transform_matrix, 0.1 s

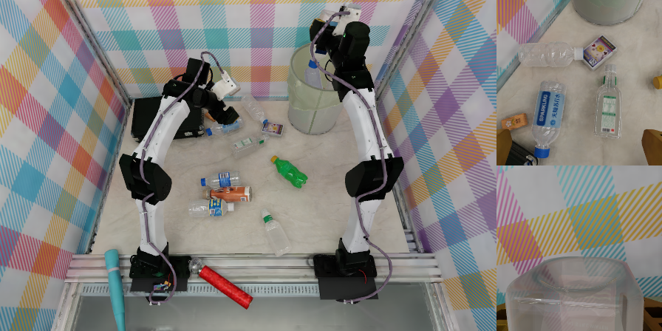R 604 -224 476, 99 16 2, 16 -95 -26, 50. L 484 80 260, 44 -51 -74, -82 -55 -12, 88. Camera -159 -1 970, 50 1 -87, 0 -100 -2
right matrix: 0.020 0.163 0.986 0.604 -0.258 -0.952 0.163 -0.224 0.966 -0.258 0.023 0.476; gripper: 0.050
left matrix: 0.350 -0.825 0.444 0.484 -0.660 -0.553 -0.508 0.080 0.665 -0.115 -0.738 0.260; gripper: 0.088

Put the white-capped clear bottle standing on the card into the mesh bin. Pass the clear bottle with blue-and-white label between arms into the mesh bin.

right matrix: 0.082 0.070 0.994 0.637 -0.144 -0.986 0.081 -0.255 0.986 -0.150 -0.071 0.432; gripper: 0.028
left matrix: 0.352 -0.838 0.417 0.502 -0.732 -0.524 -0.435 0.107 0.584 -0.152 -0.798 0.214; gripper: 0.093
